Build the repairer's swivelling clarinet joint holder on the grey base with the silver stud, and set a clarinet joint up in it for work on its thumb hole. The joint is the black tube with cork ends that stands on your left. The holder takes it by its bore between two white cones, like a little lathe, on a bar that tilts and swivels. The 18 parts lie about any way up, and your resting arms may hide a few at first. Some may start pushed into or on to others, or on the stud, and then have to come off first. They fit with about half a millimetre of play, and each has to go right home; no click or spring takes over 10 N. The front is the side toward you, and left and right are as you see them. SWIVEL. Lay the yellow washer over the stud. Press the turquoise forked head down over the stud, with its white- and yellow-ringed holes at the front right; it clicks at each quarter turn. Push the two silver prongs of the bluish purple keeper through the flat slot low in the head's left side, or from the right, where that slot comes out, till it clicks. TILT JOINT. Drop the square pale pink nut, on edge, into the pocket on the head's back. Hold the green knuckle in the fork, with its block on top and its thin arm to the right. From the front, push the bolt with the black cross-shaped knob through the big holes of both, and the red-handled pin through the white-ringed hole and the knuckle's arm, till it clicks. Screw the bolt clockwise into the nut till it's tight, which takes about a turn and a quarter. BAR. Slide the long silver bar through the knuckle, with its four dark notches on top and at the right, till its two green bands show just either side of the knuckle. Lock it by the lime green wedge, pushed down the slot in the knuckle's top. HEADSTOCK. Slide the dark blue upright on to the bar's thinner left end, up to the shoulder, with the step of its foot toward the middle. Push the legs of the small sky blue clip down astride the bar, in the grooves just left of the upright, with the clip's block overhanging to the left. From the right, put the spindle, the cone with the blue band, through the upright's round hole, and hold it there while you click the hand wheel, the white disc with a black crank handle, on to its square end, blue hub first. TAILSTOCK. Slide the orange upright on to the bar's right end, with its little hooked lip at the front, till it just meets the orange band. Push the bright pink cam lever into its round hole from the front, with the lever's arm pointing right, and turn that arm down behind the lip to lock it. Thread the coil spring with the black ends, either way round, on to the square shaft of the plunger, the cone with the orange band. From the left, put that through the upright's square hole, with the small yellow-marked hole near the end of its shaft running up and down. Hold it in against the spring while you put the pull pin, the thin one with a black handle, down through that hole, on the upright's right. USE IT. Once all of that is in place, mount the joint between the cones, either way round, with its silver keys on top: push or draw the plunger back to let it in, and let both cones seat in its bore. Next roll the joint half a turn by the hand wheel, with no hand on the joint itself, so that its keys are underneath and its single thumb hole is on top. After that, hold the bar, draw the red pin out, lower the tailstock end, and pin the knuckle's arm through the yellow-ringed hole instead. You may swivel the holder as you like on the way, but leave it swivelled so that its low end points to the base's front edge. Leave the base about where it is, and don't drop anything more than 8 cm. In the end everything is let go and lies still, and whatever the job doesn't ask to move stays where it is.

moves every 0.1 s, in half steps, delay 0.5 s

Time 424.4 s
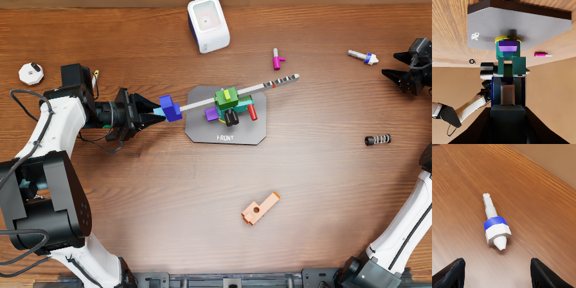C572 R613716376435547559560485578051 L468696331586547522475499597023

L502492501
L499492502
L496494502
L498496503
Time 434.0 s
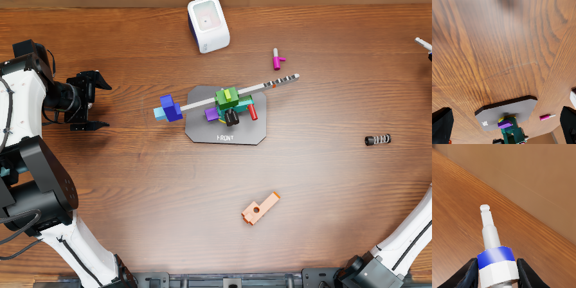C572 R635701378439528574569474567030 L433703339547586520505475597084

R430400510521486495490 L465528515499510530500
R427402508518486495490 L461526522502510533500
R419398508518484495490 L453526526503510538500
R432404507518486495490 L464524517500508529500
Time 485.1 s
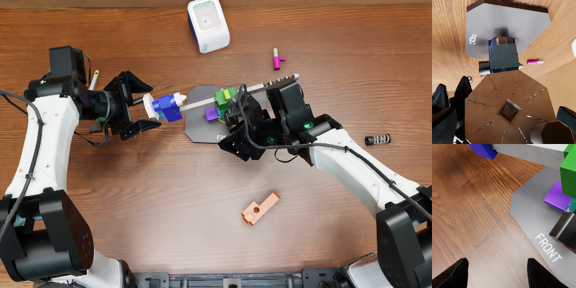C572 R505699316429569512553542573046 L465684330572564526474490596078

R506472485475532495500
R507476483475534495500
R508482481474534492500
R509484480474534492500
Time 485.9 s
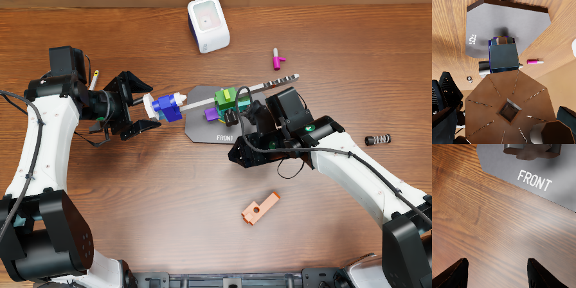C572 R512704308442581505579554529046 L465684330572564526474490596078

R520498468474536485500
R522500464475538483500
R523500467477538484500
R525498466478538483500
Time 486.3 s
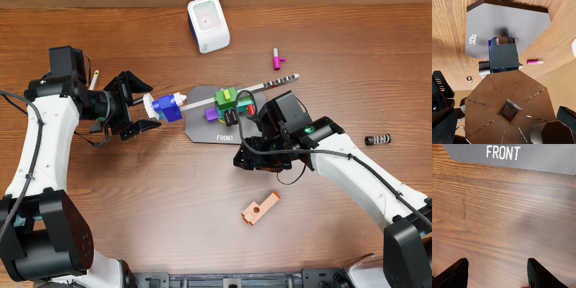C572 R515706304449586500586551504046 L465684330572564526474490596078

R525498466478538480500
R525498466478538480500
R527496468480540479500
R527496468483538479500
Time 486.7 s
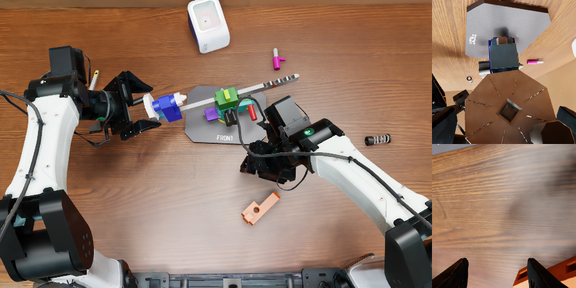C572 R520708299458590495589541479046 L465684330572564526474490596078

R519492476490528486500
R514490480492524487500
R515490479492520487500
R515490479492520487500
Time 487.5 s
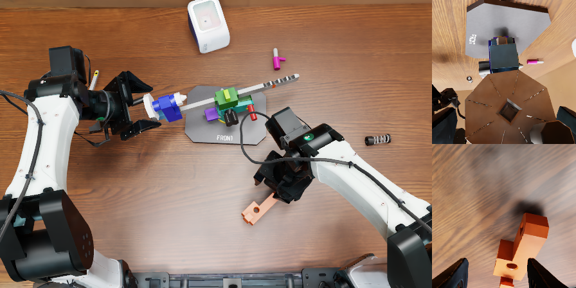C572 R528711290473595485579513440046 L465684330572564526474490596078

R509488484498510492500
R505488489500506493500
R502486494
R499486494
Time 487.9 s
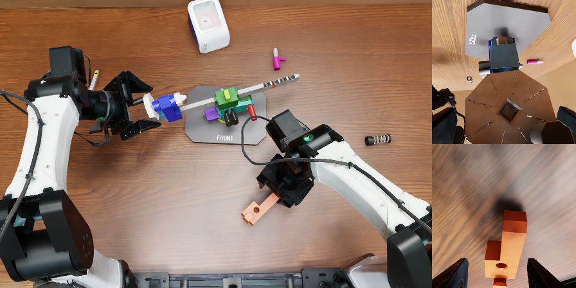C572 R531712288478596482573504432046 L465684330572564526474490596078

R498486496
R497486498
R497486498504496501500
R496488499
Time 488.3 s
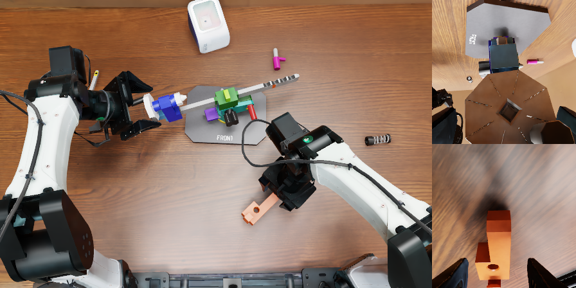C572 R532712286481596480569498428046 L465684330572564526474490596078

R497492501
R499496502
hold
hold
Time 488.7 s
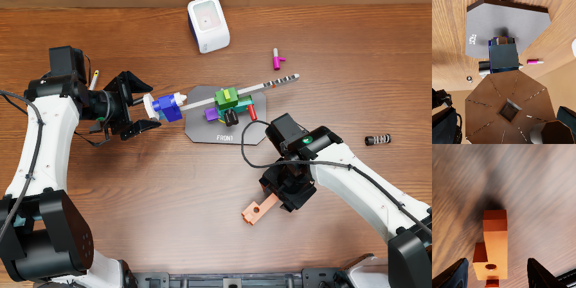C572 R533712285482596480569498428046 L465684330572564526474490596078

hold
R494520498
R489538495
R488550489
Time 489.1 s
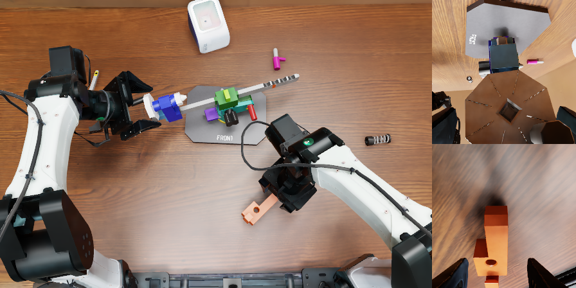C572 R532711285482597481570499428046 L465684330572564526474490596078

R496544485
R500544486492502497500
R500542486494502498500
R500542486494500498500
R501538484492502497500
R500536486492502497500
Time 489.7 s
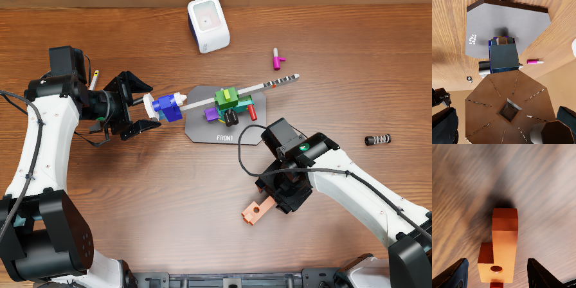C572 R530714285481597483571502429046 L465684330572564526474490596078

R500534486492502497500
R500534486492502497500
R500534486492502497500
R502530487494502498500
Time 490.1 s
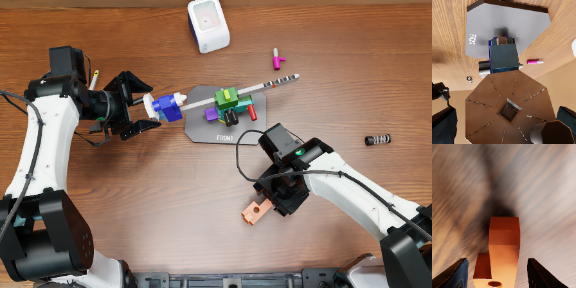C572 R530718285480597484571502429046 L465684330572564526474490596078

R503524488494502498500
R503518488494502498500
R502516489494500498500
R502516489494500498500
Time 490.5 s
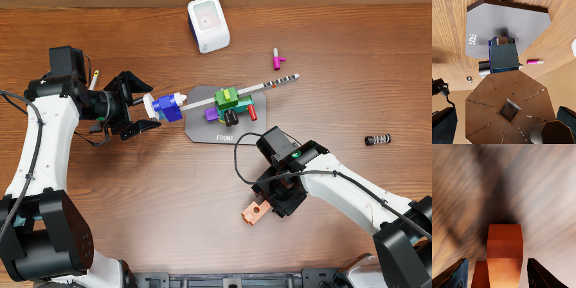C572 R529721284481597484570502429046 L465684330572564526474490596078

R502516489494500498500
R504514491
R502508494
R499504497
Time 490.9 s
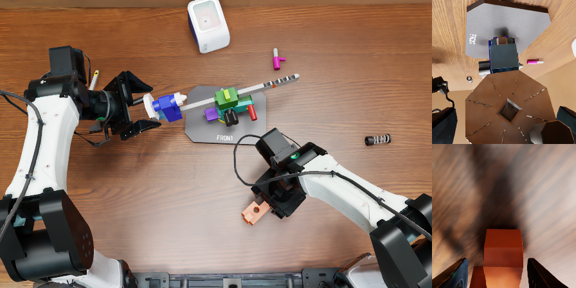C572 R529722284481597483570502429046 L465684330572564526474490596078

hold
hold
R500502500500500500460
R500502500500500500460
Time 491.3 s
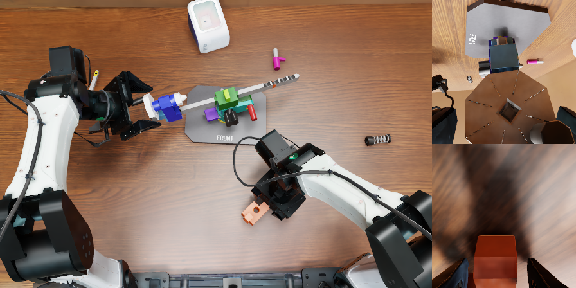C572 R530724283482597482570500429046 L465684330572564526474490596078

R502502497498500499476
R502502497499500497480
R502502497499500497480
R502502497499500497480
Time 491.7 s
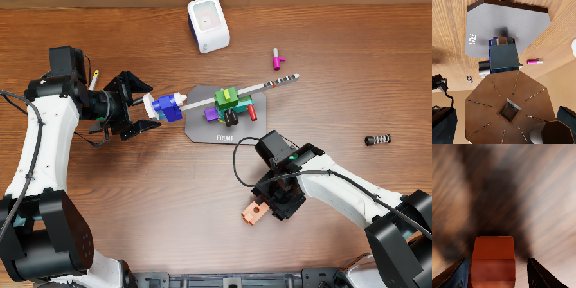C572 R529724283482597482570500429035 L465684330572564526474490596078

hold
hold
hold
hold
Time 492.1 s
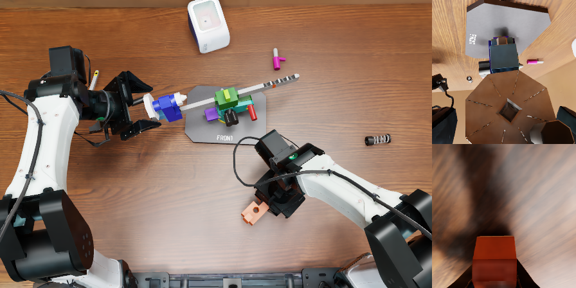C572 R529724283481596481570500429021 L465684330572564526474490596078

hold
R502488501 L489492498
R499476502500500500490 L481484496
R500460507 L469474496
R495444518507500505490 L465470498505504503500
R484438552525494517490 L463470497506504502500
R476436581540486527490 L465472498506506502500
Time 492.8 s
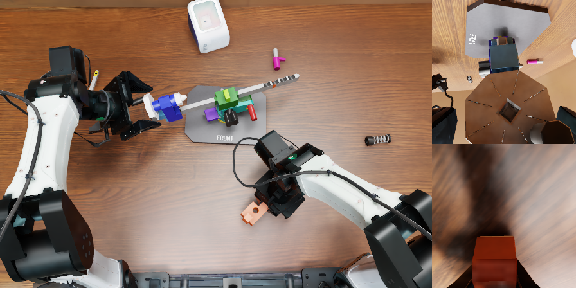C572 R529724283481596481570500429021 L465684330572564526474490596078

R479444595547480530490 L466478493504506501500
R483450602550476529490 L467478495504506501500
R490450600552474526490 L478476497513514506500
R493448595552472523490 L489470498518522512500
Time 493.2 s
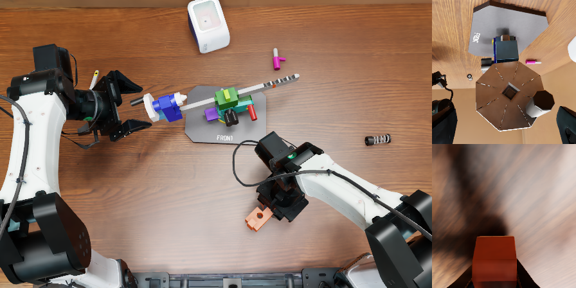C572 R531722279485596476570493429021 L460679328571565526472493596078

R500444592554470520490 L507478505524528521500
R506446587555470516490 L516488509528532529500
R511444583555472511490 L529496510529534532500
R515442578555472508490 L538492512531536533500
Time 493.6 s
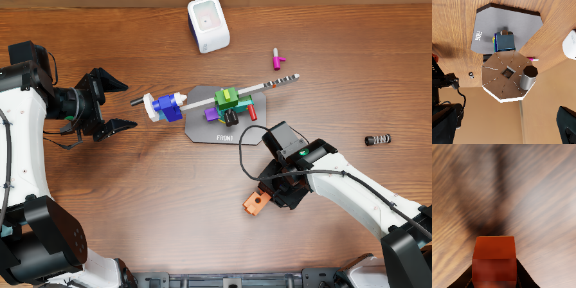C572 R529719290475597492575514435021 L454673325571566526473492596078

R520438577555474504490 L540486515535536534500
R523436576557474502490 L542480517538534536500
R525432573557476498490 L545474516541534535500
R529428571558476496490 L546472514540532534500
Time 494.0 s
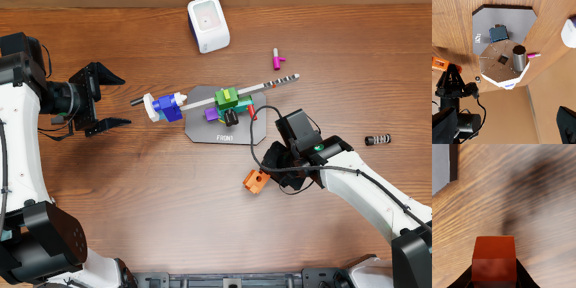C572 R529714304466593513579536451021 L454669326568569525485480597078

R531424568558478493490 L548470516541530533500
R535422565557478491490 L549468517541530533500
R538420562558480486490 L552466516542530531500
R540418559559480485490 L552462516545528530500
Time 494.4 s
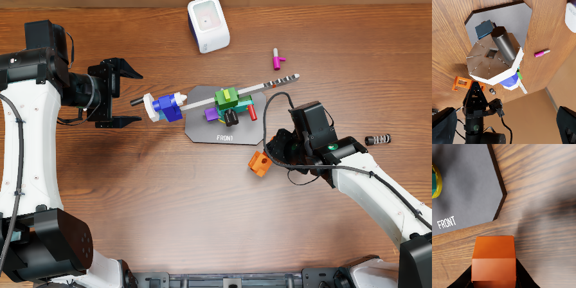C572 R531710315461587531583548470021 L461668328561575524506465593078

R542414555558482482490 L555458516546528529500
R544412552558484479490 L555454511546526529500
R548410547558486479490 L559454509544524528500
R550408544557488476490 L559452509547524527500
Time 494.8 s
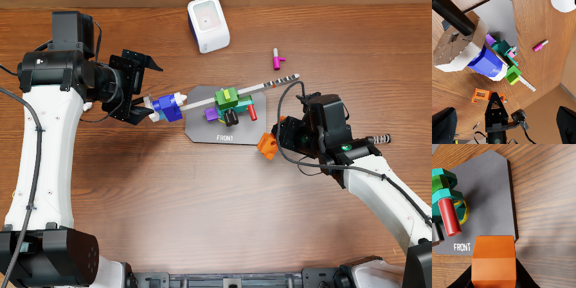C572 R536703325460578549586550490021 L470664331555578530526450583078

R551408539555488472490 L562450509548522526500
R549406538556490471490 L563450504549522524500
R550406537555492470490 L566454499547520523500
R552410533554494467490 L566460496546520522500
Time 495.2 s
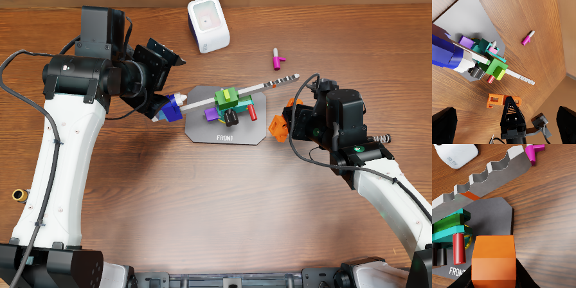C572 R542695334462566565589544509021 L480658334551577539544438565078

R551414535553496466490 L569474491544518521500
R553420536551498465490 L570484490545516519500
R538454550544498467490 L572504486542514517500
R525492563534498472490 L570518487540510515500
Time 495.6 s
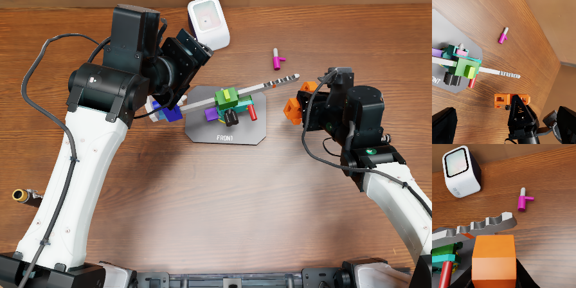C572 R549687341465552578593529522021 L492649335550569552557428541078

R515518549519500479490 L547528488529506515500
R508520537512500486490 L530556489520502514500
R501504534513500492490 L523574491518502510500
R496512534511500495490 L522588489515502510500
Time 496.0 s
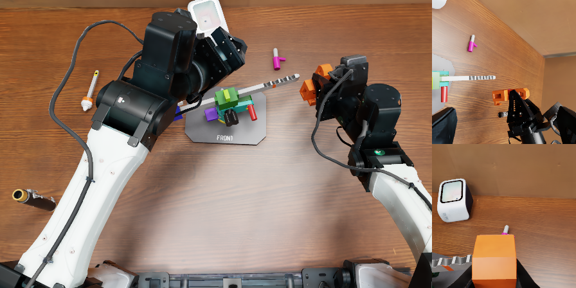C572 R555677348470535589596509528021 L506641335554556563563424514078

R493500524508502496490 L519598479512502511500
R485478514509500497490 L514598473512502511500
R483460508514500497490 L509598470512502508500
R490458508514500497490 L504572473509502508500
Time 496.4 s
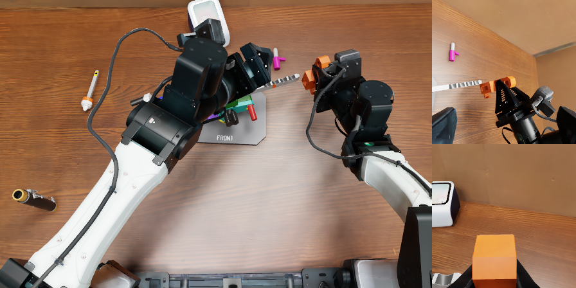C572 R556683355473530591596499529021 L515645334556546569565424497078

R497460508513500499490 L498568467507502507500
R502462508511500498490 L497560466510502507500
R502462508510500500490 L497566462510502507500
R500462507510500500490 L497562466507502507500
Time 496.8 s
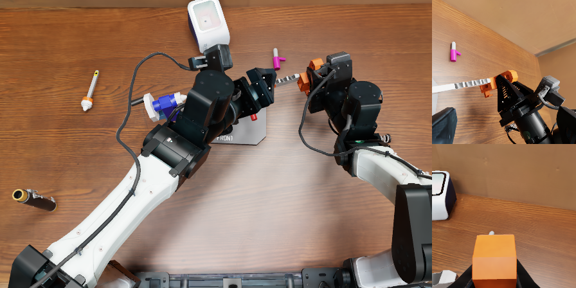C572 R554689357474532591596498529021 L519659333557541571565425491078

R500462507512500501490 L494552469505500506500
R500464507510500500490 L495540472505500506500
R500464507510498500490 L494534474505500506500
R500466507510500500490 L495528475505500506500
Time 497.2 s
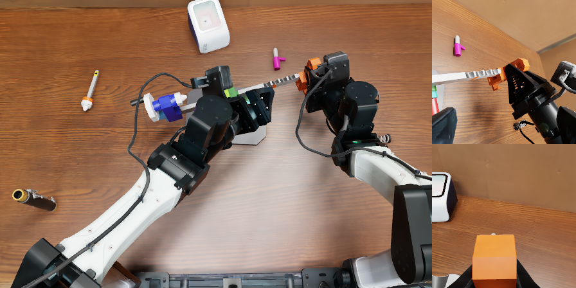C572 R553689358474531591596497528021 L519669329558537572565425486078

R500470507510500500490 L494524477505500506500
R501476506507500500490 L496524478505500506500
R501486503 L493522478507500505500
R502494501 L495524479504500505500
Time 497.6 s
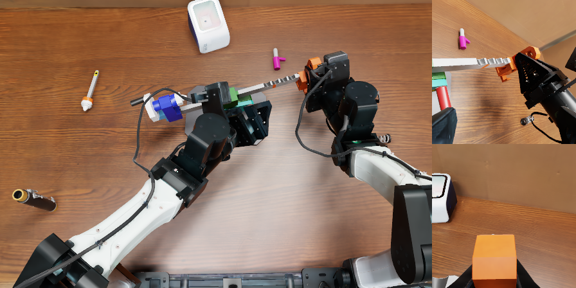C572 R553688358474531592596497528021 L518675326558536573565426485078

L496520481504500505500
L497514483504502505500
L497512486
L497510486
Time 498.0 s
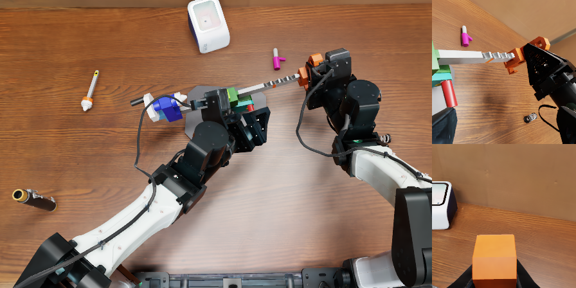C572 R553685358474527593596496528021 L518678324558535573565426483078

L497510486
L499510487
L500508490
L499502494
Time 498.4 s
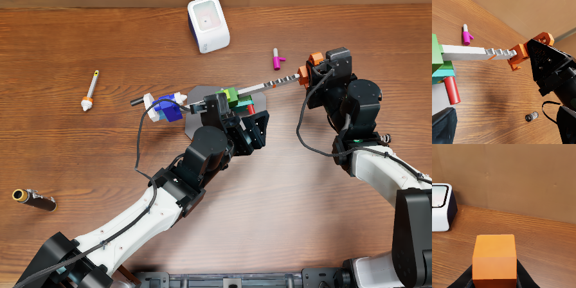C572 R553684358474527593596495528021 L518680323558535573566426483078

hold
hold
hold
hold
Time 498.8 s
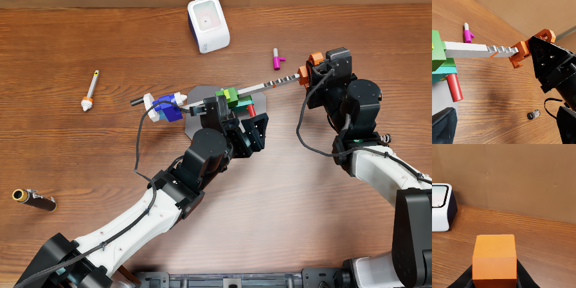C572 R553684358474527593596495528021 L518681322558535573566427482078

hold
hold
R499496497501500498490
R499488494504500498490
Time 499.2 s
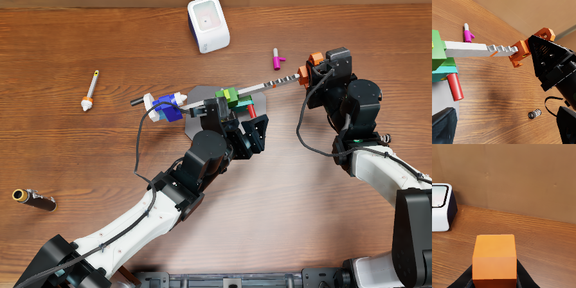C572 R553684358474527593596495528021 L517680322558535574567428481078

R496490495
R495492494
R496500495
R496500495
R496500495
R496500495
R496500495
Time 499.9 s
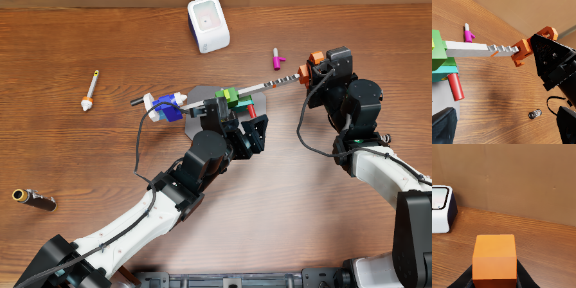C572 R553683358474526593596495528021 L517680322558535574567428481078

R499502494
R501506496
R501508496
R501510496
R501510496
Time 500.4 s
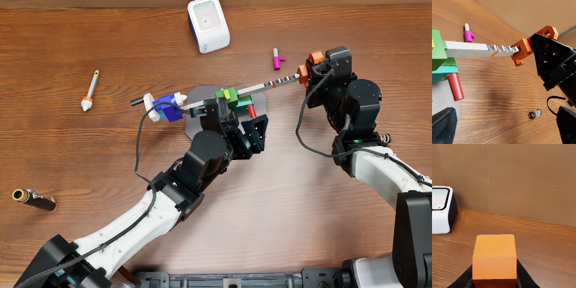C572 R553682358474525593596494528021 L517680322558535574567428481078

R499508497
R499506497
hold
hold
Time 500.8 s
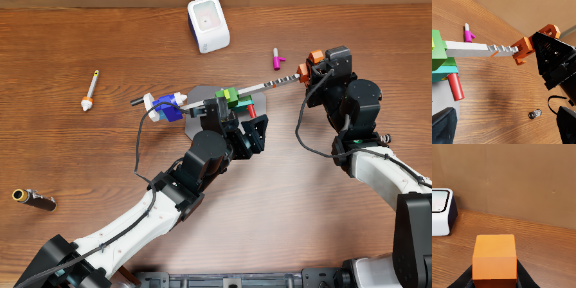C572 R553682358475525594596494528021 L517680322558535574567428481078

hold
hold
R499498502
R499498502503500499490
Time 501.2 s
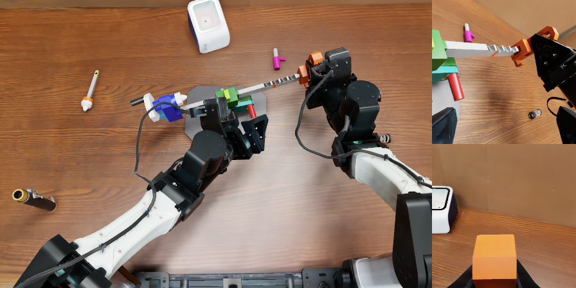C572 R553683358475525593596494528021 L517680322558535574567428481078

R497498501
R496502499
R494506498
R491506499
R489506498
R489506498
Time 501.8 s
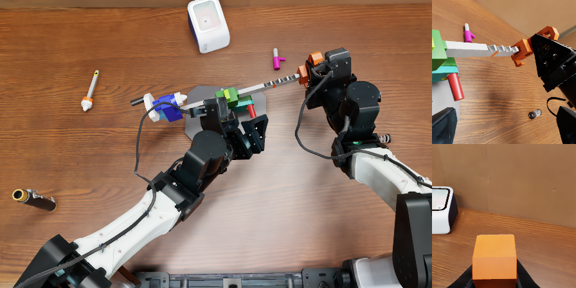C572 R553682358475524594596494528021 L517680322558535574567428481078

R488506497
R486508495
R488508497
R488508497
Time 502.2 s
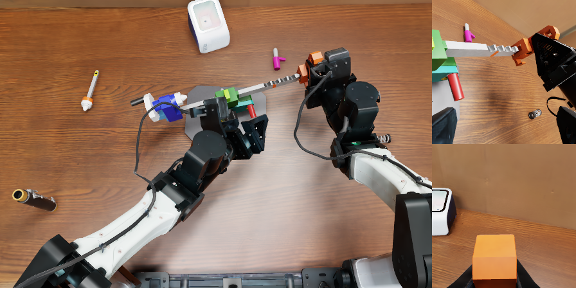C572 R553682358476524594596493526021 L517680322558535574567428481078

R488508497496494502490
R488508497496494502490
R488506497496494502490
R488506497496494502490
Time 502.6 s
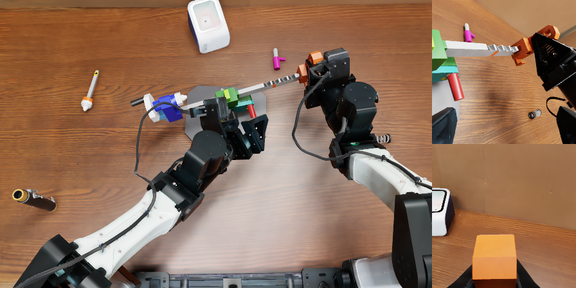C572 R553682358477524594596492525021 L517680322558535574567428481079

R488506497
R489504498
R496500499
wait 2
R505498503
R505498503
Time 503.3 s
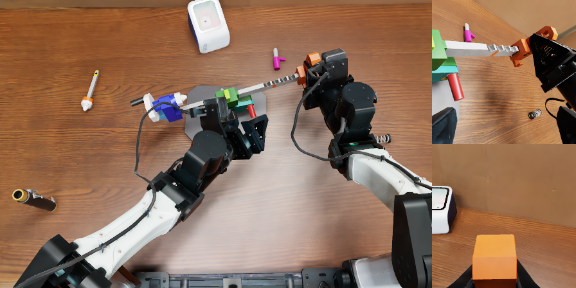C572 R551683357476525594596493527021 L517680322558535574567428481079

R506498502
R506498502
R506498502
R506498502
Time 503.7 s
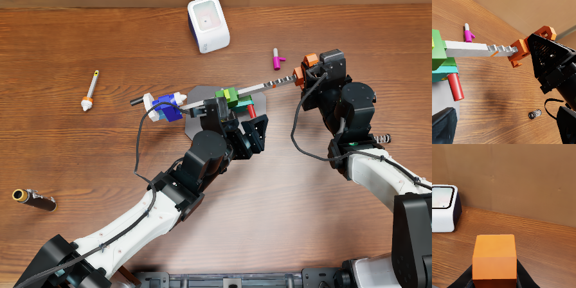C572 R550683357474525593595493529021 L517680322558535574567428481079

R505498503
R505498503
R503498502
hold
R498500499
R497502498
R497502498
R494502498
R492504497
R491502496
R485504494
R478504493
R478504493
R480504491
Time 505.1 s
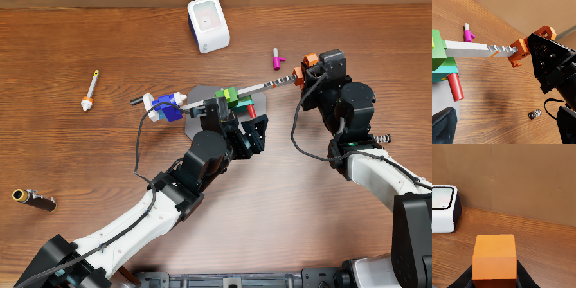C572 R550683357474525593596494528021 L517680322558535574567428481079

R481504492499500502490
R481504492
R481504492
R480504491
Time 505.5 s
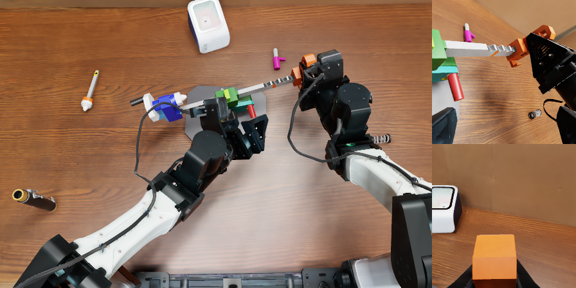C572 R549683357475525593596493528021 L517680322558535574567428481079

R480504491
R481504492
R482502490
R484502491
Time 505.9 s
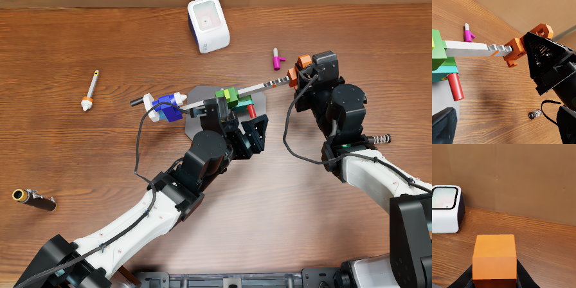C572 R547683356475525593596494528021 L517680322558535574567428481079

R481502489
R481502489
R482502490
R484502491
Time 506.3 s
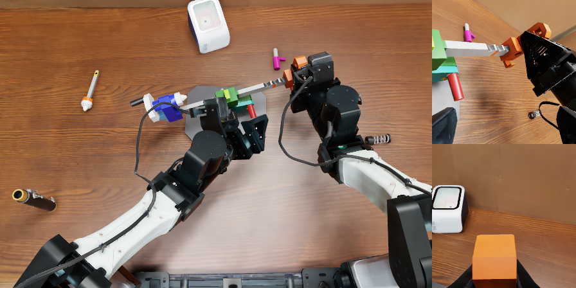C572 R544684356475526593596494528021 L517680322558535574567428481079

R484502491
R484502491
R488502492
R493502495
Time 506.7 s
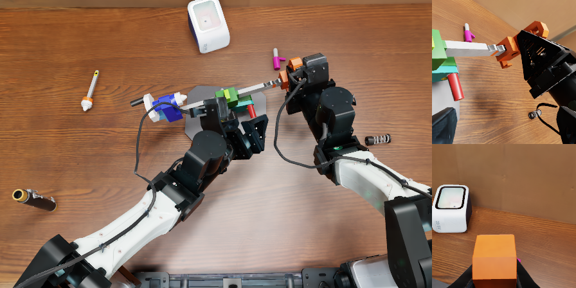C572 R541684355474526593596494528021 L517680322558535574567428481079

R495502494
R495502494
R495502494
R496502495
